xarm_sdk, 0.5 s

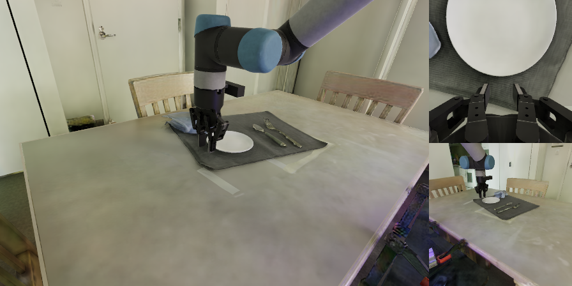R 622 183 38, 0 0 -100, -100 0 0, 34. Camera 207 531 323, 66 -60 -46, -65 -76 6
arm.set_servo_cartesian([622.1, 183.3, 37.6, -179.8, 0.2, -90.2])
arm.set_gripper_position(337)

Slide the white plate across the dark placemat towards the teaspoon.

arm.set_servo_cartesian([622.0, 159.1, 28.0, -179.9, 0.2, -90.2])
arm.set_gripper_position(336)
